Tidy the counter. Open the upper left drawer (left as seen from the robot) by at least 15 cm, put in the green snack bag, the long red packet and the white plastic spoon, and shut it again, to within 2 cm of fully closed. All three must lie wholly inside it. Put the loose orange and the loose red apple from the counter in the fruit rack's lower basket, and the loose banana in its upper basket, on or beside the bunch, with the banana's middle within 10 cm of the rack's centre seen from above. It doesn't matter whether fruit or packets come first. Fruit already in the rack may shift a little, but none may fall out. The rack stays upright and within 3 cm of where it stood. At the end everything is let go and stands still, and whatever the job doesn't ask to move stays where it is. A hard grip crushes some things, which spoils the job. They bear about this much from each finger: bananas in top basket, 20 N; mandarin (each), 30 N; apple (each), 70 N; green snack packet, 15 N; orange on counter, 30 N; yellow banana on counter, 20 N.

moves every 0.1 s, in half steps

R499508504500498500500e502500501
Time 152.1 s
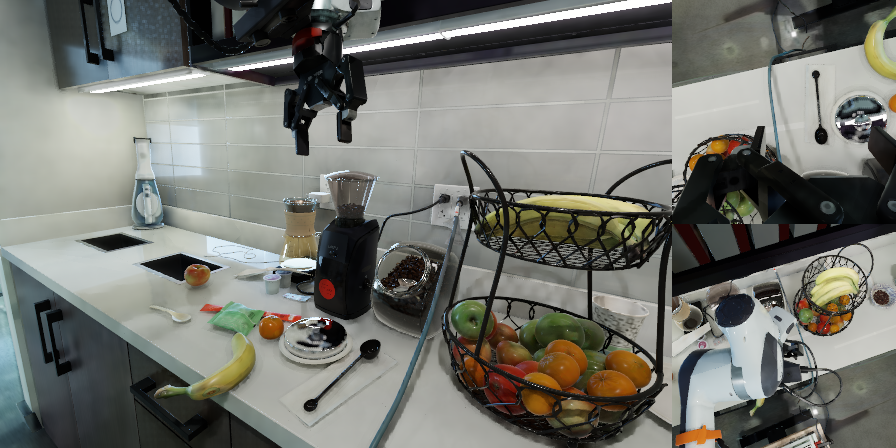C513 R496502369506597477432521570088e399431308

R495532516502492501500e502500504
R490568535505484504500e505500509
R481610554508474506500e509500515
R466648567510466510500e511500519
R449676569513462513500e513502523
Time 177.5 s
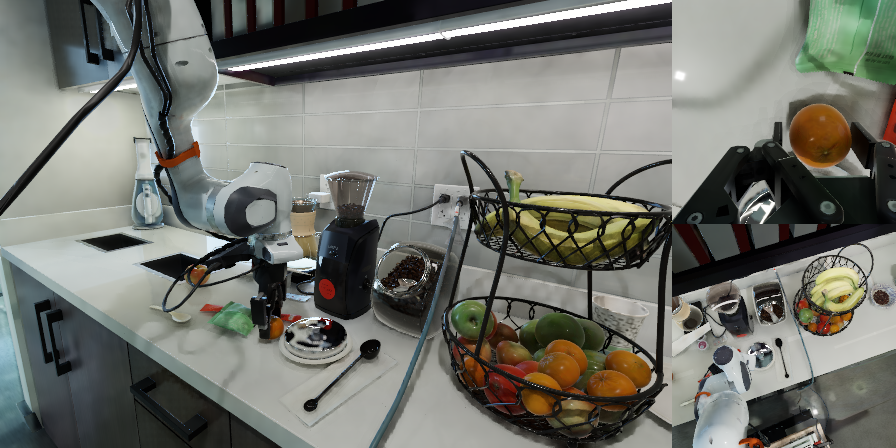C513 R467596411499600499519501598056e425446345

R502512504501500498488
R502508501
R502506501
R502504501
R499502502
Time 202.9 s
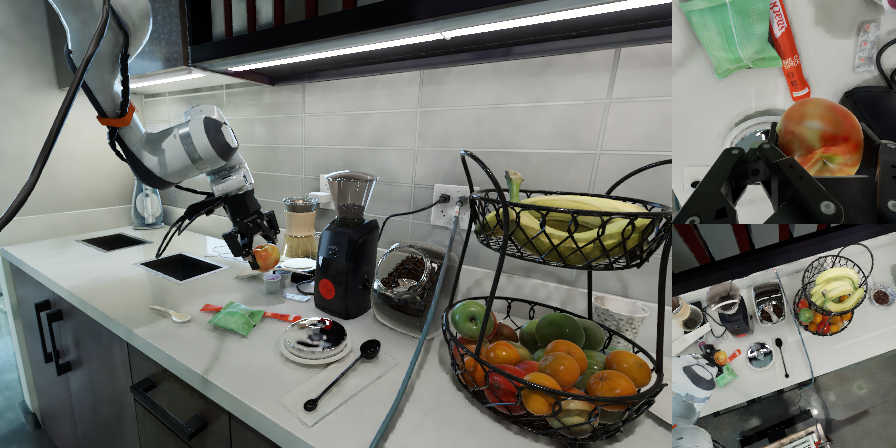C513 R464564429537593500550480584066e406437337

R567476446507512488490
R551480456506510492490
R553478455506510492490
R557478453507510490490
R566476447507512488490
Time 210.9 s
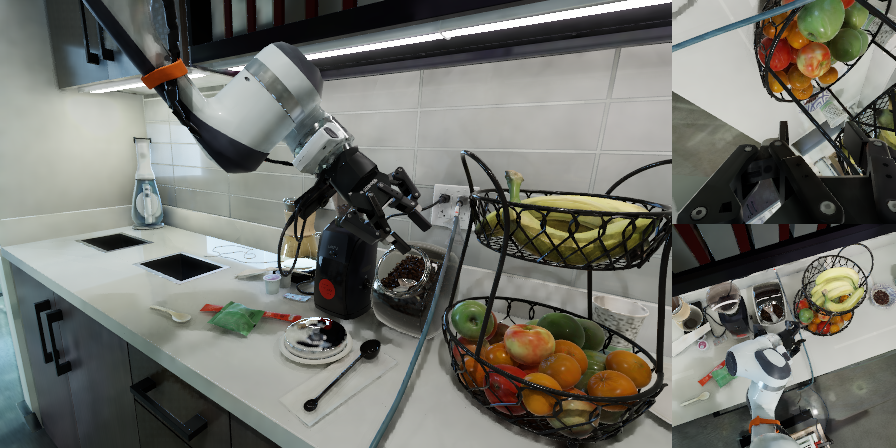C513 R533532371571566476566449555052e416434309

R476512495
R480508497
R488502499
R494498501
hold
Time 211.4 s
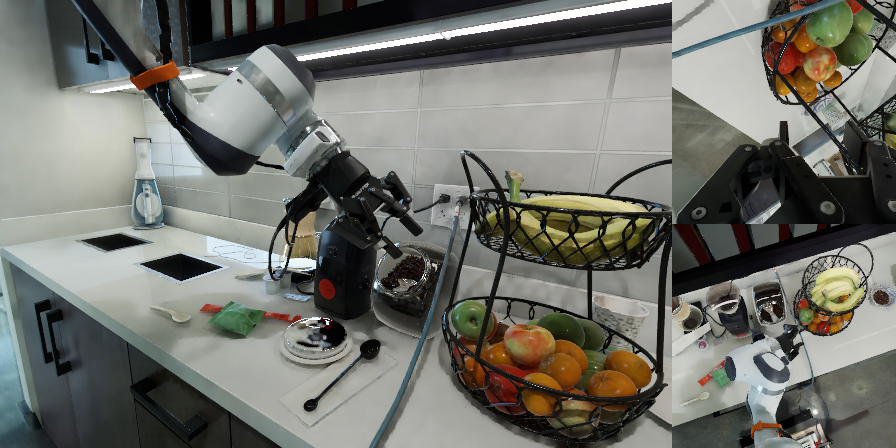C513 R530534370571567477566449556052e417434305

hold
hold
hold
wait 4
R500500503496500499500e496498512
R493502512494494501500e495498514
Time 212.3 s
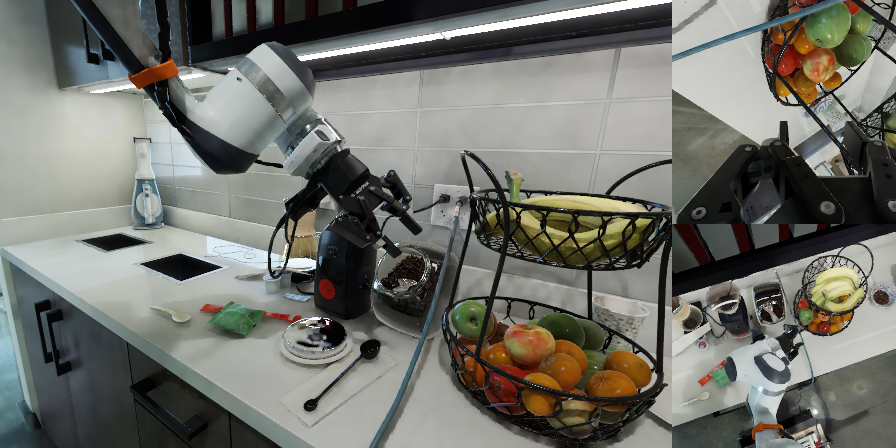C513 R530534371571567478566449555052e417434303

R480504530489486501500e493496520
R462508549484476505500e489496521
R444512570477466507500e486496527
R426518587470456510500e483494532
R407524598463448512500e479494537
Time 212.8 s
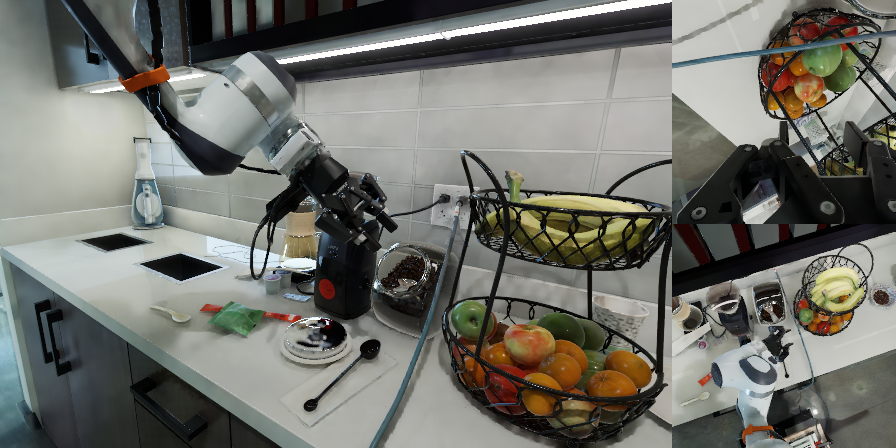C513 R521535382573566483555457571052e416434306

R391532603457442513500e475494542
R374540605453436515500e472494546
R358548605448432515500e468494548
R345556603443426514500e467496550
R334564594439422514500e463496552
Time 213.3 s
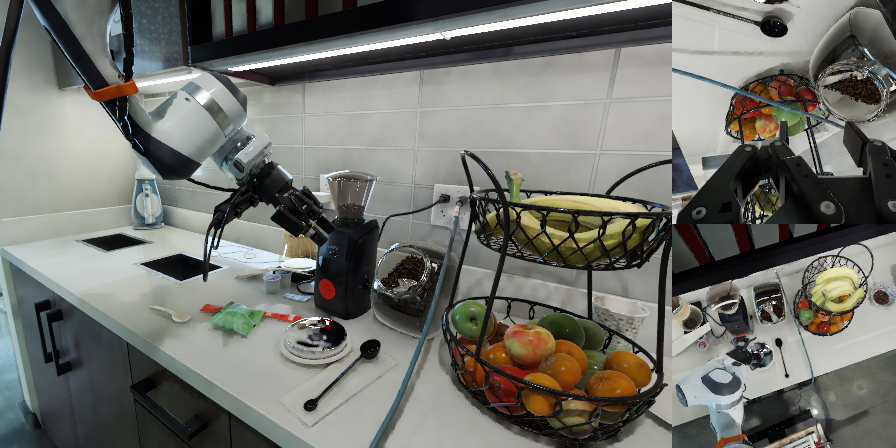C513 R495541403574567495520486597052e411433312

R323572586435418513500e463498552
R313580573432414513500e460498552
R306586558427412512500e458500551
R303592543427410509500e457502550
R304596526424408507500e456502547
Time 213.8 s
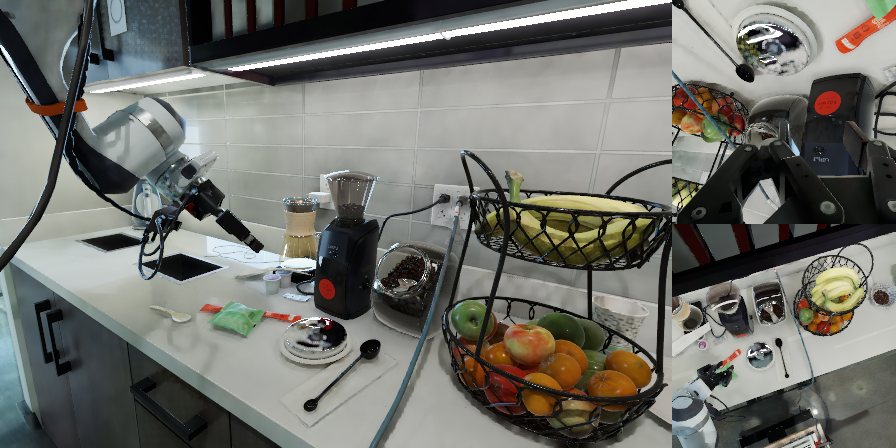C513 R458553417572569507465528589052e404432320

R305600507422408506500e456504544
R310602488424408504500e457506543
R315600471424408504500e458506538
R325598456425410503500e459506534
R334594443426412501500e461508531
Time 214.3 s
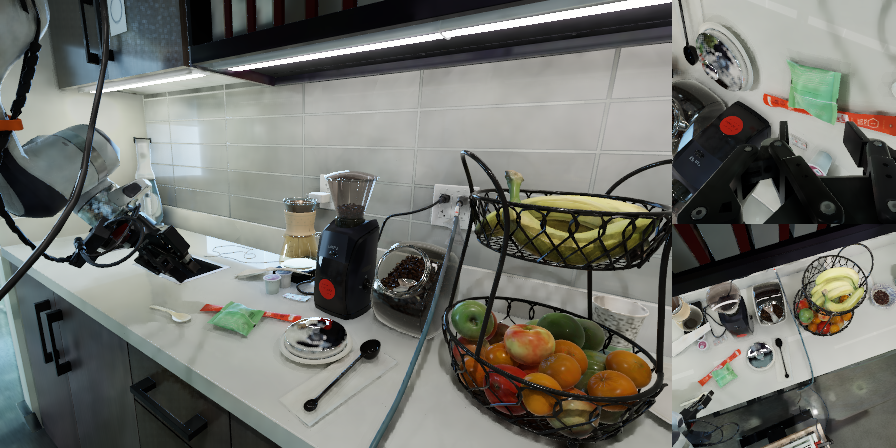C513 R422568415567572516427560534052e396433326

R347590433427416499500e462508529
R361586425430420499500e465508529
R374582418434424497500e466508527
R385576417438428498500e469508524
R396570415441432498500e471508521
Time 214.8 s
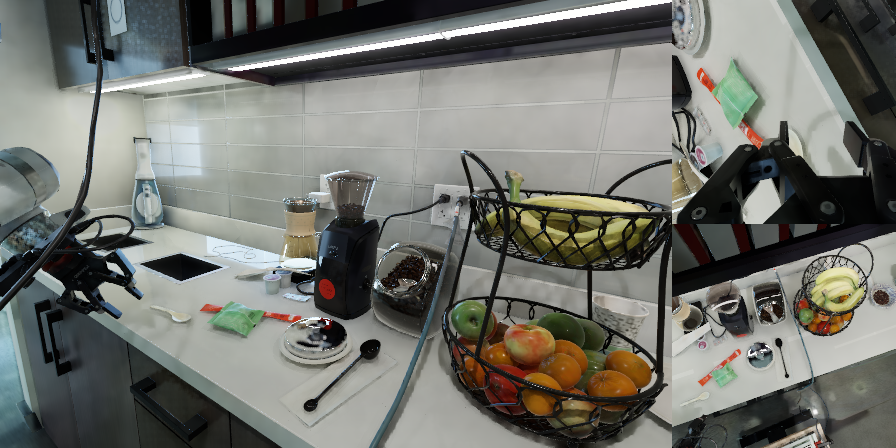C513 R397581402562576520430565470052e389434329

R408562416447440497500e474508518
R423554420451446498500e478506516
R435548427457454500500e482506514
R446542436464464500500e486506512
R459534448470474502500e490504513
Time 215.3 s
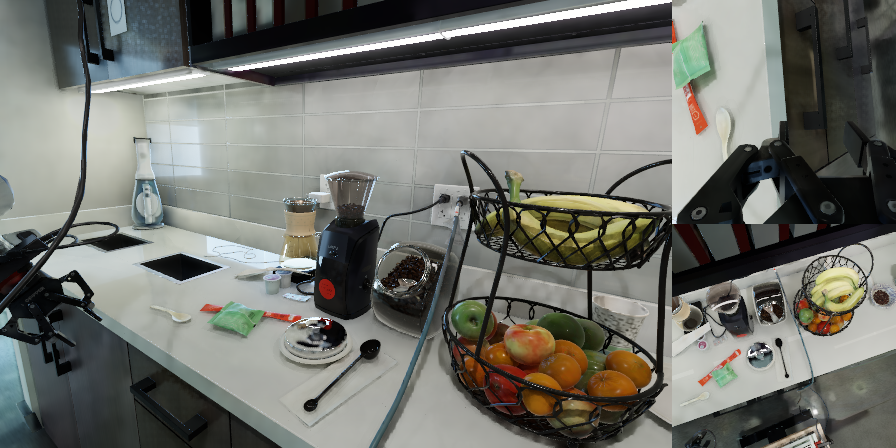C513 R384587391560577522450557435052e385435330

R472528461478484503500e494504511
R484522472482492504500e500504510
R490518480486498505500
R493516482488500506500
R495516484490502507500
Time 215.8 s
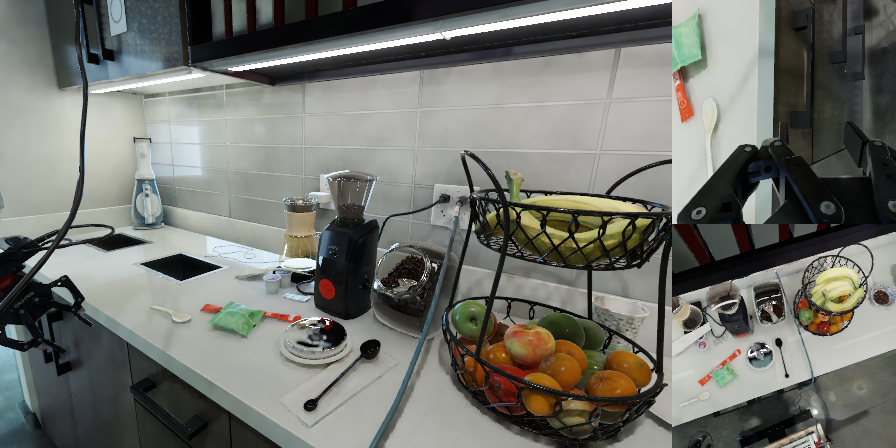C513 R383589388559577522455555429052e384435331

R492516484490502507500
R492516484492502507500
R493514487494502505500
R495510491495502504500
R496506495
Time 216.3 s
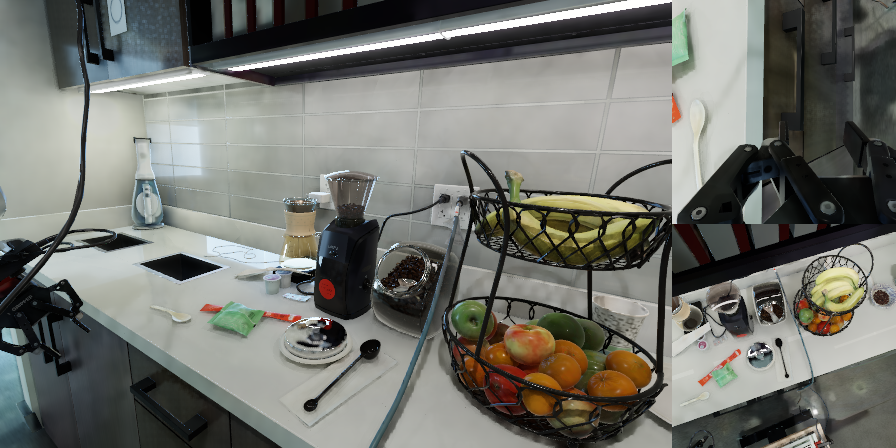C513 R382590386558580518453551428052e385435332

hold
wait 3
R514524508
R529550512
R542574517
R537568518
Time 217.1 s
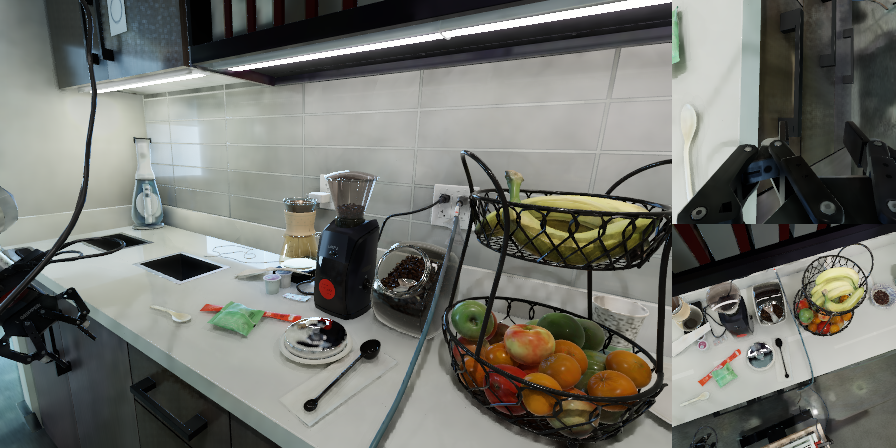C513 R386595386558580518454550427052e385437337

R537576521
R536580525
R541588529
R532574524
R535578524
